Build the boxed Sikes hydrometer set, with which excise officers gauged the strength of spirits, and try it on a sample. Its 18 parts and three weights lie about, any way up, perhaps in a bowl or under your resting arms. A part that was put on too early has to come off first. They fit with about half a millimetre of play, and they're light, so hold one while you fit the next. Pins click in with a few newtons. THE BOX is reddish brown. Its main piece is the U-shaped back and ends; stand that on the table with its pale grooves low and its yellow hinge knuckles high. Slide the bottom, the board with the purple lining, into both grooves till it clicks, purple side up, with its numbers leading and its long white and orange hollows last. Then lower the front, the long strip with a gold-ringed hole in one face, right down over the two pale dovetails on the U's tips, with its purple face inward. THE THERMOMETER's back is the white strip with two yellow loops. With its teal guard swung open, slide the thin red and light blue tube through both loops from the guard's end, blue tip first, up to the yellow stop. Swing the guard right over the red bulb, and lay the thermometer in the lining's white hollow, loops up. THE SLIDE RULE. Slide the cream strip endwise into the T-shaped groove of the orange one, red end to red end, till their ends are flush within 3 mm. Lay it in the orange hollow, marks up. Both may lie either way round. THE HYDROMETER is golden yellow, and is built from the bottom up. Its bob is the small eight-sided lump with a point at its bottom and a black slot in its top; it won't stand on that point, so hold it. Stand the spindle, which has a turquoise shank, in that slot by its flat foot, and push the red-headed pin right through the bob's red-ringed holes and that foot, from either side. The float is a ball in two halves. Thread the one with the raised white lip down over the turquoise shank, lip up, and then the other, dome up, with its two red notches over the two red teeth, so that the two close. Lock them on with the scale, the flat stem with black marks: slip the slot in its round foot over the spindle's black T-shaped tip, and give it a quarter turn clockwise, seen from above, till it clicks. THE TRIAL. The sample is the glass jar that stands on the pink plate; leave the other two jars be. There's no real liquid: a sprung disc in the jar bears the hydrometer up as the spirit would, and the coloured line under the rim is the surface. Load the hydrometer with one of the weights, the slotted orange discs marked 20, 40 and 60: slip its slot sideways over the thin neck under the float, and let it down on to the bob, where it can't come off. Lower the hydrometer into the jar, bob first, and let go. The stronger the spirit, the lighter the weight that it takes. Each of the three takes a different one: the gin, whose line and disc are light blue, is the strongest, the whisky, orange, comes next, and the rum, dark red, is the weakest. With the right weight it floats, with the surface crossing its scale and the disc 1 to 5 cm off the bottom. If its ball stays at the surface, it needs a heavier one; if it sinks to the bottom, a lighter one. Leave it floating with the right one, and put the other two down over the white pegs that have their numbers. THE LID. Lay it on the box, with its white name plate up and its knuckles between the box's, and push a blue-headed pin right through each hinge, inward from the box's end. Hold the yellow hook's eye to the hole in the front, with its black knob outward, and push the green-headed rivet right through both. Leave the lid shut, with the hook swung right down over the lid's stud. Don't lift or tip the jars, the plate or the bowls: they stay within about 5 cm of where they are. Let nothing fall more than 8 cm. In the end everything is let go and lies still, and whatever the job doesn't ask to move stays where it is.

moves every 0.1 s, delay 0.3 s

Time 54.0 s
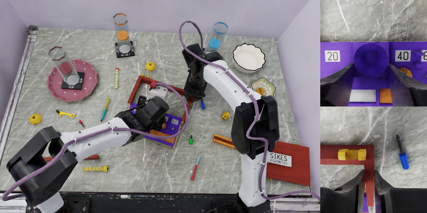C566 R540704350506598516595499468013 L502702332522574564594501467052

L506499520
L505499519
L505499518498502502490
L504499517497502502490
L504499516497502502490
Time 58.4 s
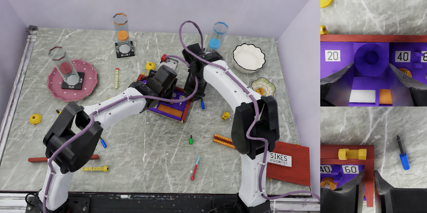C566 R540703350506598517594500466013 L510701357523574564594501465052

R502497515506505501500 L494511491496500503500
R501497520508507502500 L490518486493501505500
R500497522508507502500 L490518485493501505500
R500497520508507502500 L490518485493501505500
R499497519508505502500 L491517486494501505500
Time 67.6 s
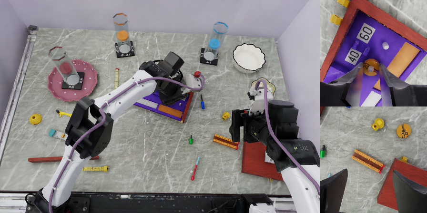C566 R574674311490577563599500515070 L522703348550586508516500401026

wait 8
R492501504502499500506 L498490501
R485503508503498501506 L497483503500499500490
R467507520507496502500 L495465503
R451508532513494503500 L492447503
R438508545518494504500 L471451510
R432505553522495506500 L449464513
R429500560525497508500 L428484516497500501490
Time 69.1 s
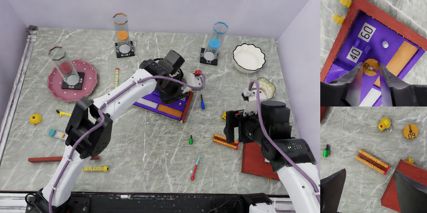C566 R567678313486577562598501520075 L522696349549586509517501401026

R427497563528498509500 L418495520497501501490
R429492561528498510500 L437509513497503500490
R433489558528498511500 L462518505497505499490
R447483549525499510500 L488524497497507497490
R457477542522499510500 L506526495499508495490
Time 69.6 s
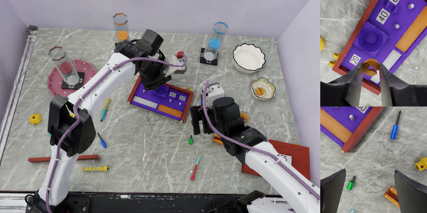C566 R541689328477567570595499532075 L499687359547587514523503403026

R469471533519500509500 L510519499500506494490
R475469528516500508500 L510512502501505494490
R481469523514500507500 L510503503502504494490
R484470519512500506500 L509501502501504495490
R487473516510500505500 L507502499500504496490
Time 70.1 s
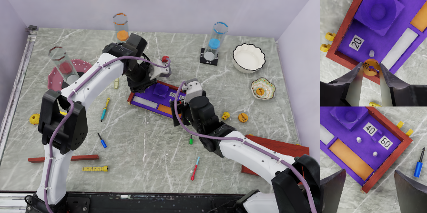C566 R529693337472556578594498535075 L493696358545589510520501402026

R488475514509500504500 L507500499500504496490
R489476513508500503500 L507500498499503496490
R489476513508500503500 L507500498499503496490
R490479511507500503500 L506501498499503496490
R494486507505500502500 L505501498499502497490
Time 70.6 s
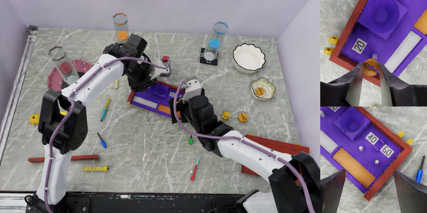C566 R528691339471553580594499535075 L494697359546588511520502402026

R499495503 L503502499
L501502499
L499503499
L499503499
L499503500
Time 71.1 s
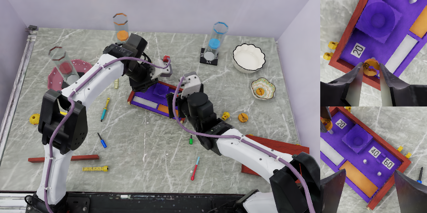C566 R525686343470546583594500535075 L496696358550586510517501401026

L499502500
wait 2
L500502500499500501490
L501503499498500502490
L501505499
L501507499
L501507499
L501507499
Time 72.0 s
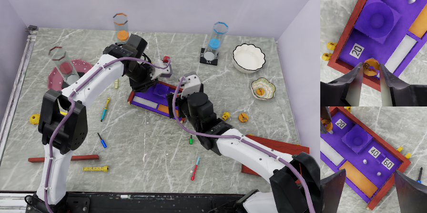C566 R525686343470546583594499535075 L496696358550586509517500401026

L501507499
L501507499
L501507499
L501506499
L500503499
hold
L499498501
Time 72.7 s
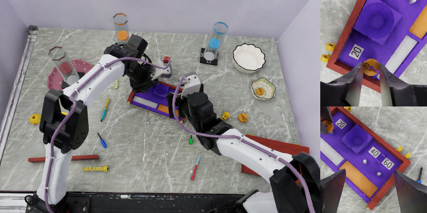C566 R525686343470546583594499535075 L496698358549587508517499401026

L498498501
L499499501
hold
hold
hold
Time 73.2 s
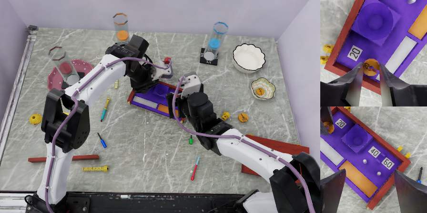C566 R525686343470547583594499535075 L496698358549587507517499401026

L498501501
L497502501
L497503501499499500490
L497505501
L497505501
L497504501
L497504501
L497504501
L497506501
L498507500
L499508500
L500508500
L500507500
L500507500
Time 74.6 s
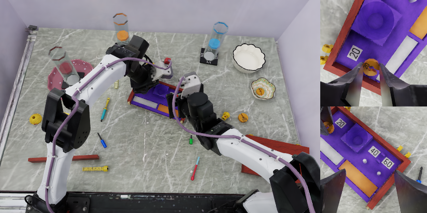C566 R525686343470547583594499535075 L496699358548587507517499401026

L499506499
L499506499
L499506499
L500505499
L500502500
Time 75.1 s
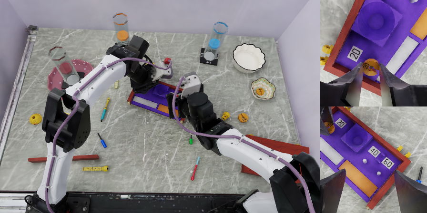C566 R525686343470547583594499535075 L496700358548587507517499401026

hold
hold
hold
L500502500
L499503500
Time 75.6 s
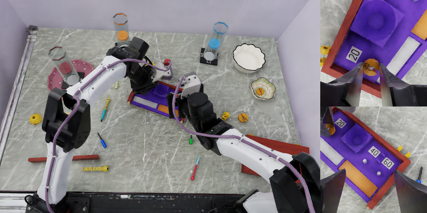C566 R525686343470547583594499535075 L496701358548587507517499401026

L499505501
L499506501499500501490
L499504501
L499503501
hold
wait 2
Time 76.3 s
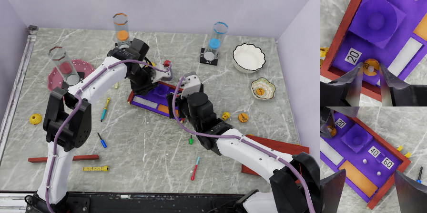C566 R525686343470547583594499535075 L496703358548588507517498401026

hold
hold
hold
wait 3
R507499496499501500495 L499499501500500500514
R515497493497503500495 L500499501500500500510
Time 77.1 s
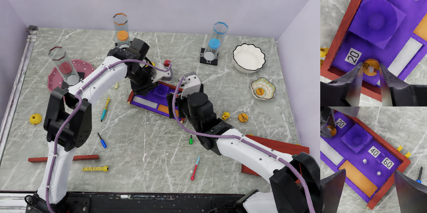C566 R525686343470547583594499535075 L496703358547588506517498401026

R534492481493505498500 L500499500500500500509
R551489470489506497500
R567489459485508496500 L499491500
R575497450481508494500 L499482499
R577508443476507492500 L499463499
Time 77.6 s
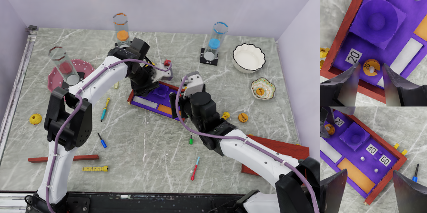C566 R531681340472548583595500532071 L496703358547588506517498401036

R577516438472506491500 L499449499
R571518439471505491500 L486452485
R563513442473503492500 L472464469499501502500
R545507453478501494500 L453484446497502504500
R531505462483498496500 L444486438500504504500
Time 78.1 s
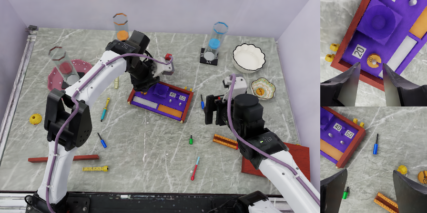C566 R560673325486561578599501517071 L497691360549587509517501401036

R517507471487497497500 L442485438505505503500
R509508478490496498500 L444485444508506501500
R504505485493497499500 L445490447509507501508
R501503491496497500500 L444495447508507502508
R500501495497498500500 L443499445507507503507
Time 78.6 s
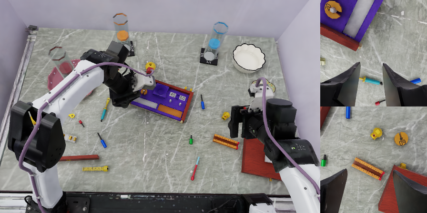C566 R574673313492574566599499513071 L474689335542591500517492402036

R499501496 L442500443507508504500
R499500497 L441501440506508504500
R500500497 L440503437504508505500
R500501498 L443506436501509505500
R500501498 L447507437500510506500
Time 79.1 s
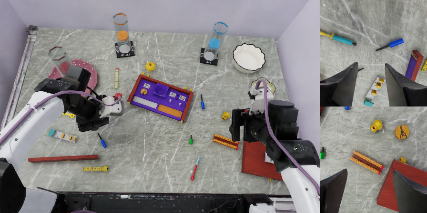C566 R574673312491576564599499514071 L450688315540591505514500401044

L460508447498510505500
L471508455497510504500
L484507467497510502500
L491507474496509501500
L497506480497507500500
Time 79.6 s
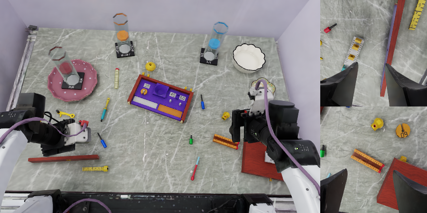C566 R574673311491577563599500515071 L428688298535593509512505401044

L501505484497505500500
L502505486497504500500
L503505487497503500500
L502505487496502500500
L502505488496502500500
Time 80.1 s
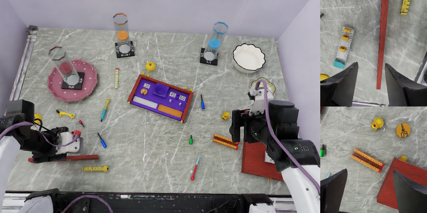C566 R574674311491577563599500515071 L425688295535594507507505400044

L502504489497502500500
L502503493
L501501496
hold
hold
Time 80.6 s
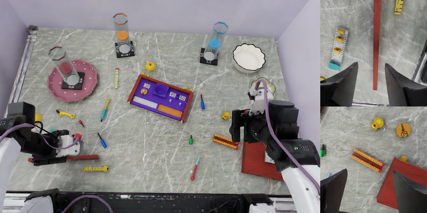C566 R574674311491577563599500515071 L426690292535594504505502400044

hold
hold
L502507501500500500495
L504514500499500500495
L505521500499500500495
L505522503
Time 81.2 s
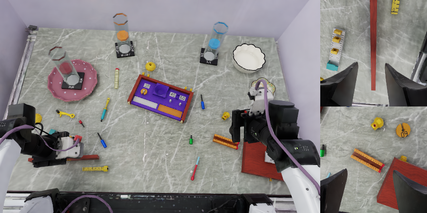C566 R574674311491577563599500515071 L426690291535594504505502400043

L503516507
L501514509503497500500
L501512510503497500500
L501512508503497500500
L501511508502497500500
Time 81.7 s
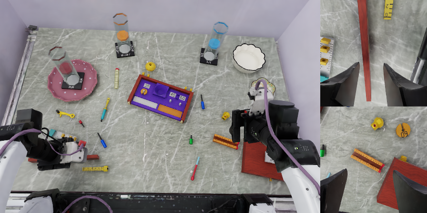C566 R574674311491577563599500515071 L427697289535594500503499400039

L502511508503498500500
L502510508502498500500
L502509508
L501508508502498500500
L501505507502498500500
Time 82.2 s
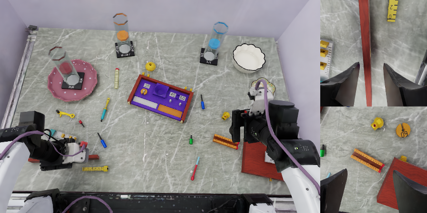C566 R574674311491577563599500515071 L427701289535594501503500400039

L501504506502498500500
L501502506502498500500
L501502506
L501501505
L501501505
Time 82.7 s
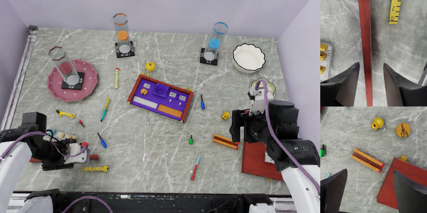C566 R574674311491577563599500515071 L428702290535594501503500400039

L501501504
L501501503
hold
hold
hold
